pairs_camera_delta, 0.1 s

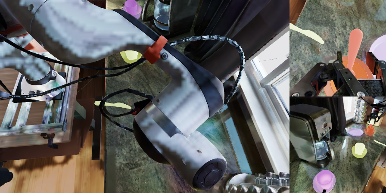R 32 50 582, -23 -24 94, 94 -29 15, 46. Camera 676, 0 -45 -89

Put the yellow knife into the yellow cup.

position x=-1 y=+1 z=-7 rotation rx=+0.2 ry=-0.2 rz=+0.1 grip=-1
